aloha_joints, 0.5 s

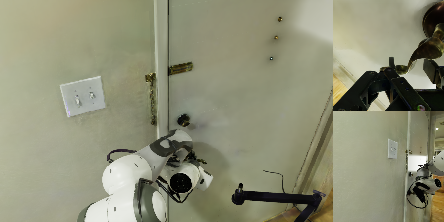R joints 1 53 -34 -84 146 174 -51, 698 -427 168, 67 -48 -56, 67 5 74, 43. Camera -130 -3 1146, 75 -26 -60, -33 -94 0
[0.018, 0.923, -0.594, -1.461, 2.550, 3.039, -0.895, 0.52]

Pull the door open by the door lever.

[-0.007, 0.941, -0.575, -1.428, 2.535, 3.044, -0.879, 0.00]
